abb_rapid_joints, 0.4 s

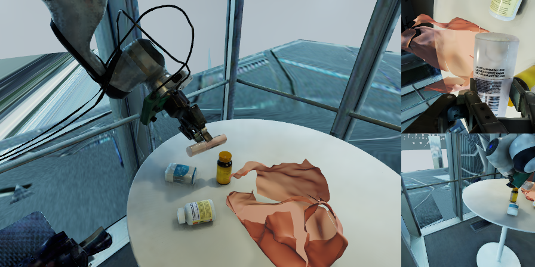R joints 11 30 6 -107 -57 103 60, 593 -26 168, 1 -81 -58, 21 57 -79, 44. Camera 162 -391 544, 64 56 -53, 67 -75 0
MoveAbsJ [11.4,30.0,5.6,-106.8,-56.6,102.7,60.3], vmax, fine, tool0;
g_MoveTo 43.5;

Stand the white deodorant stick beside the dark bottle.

MoveAbsJ [20.2,46.4,4.9,-90.4,-66.3,88.9,48.8], vmax, fine, tool0;
g_MoveTo 3.4;
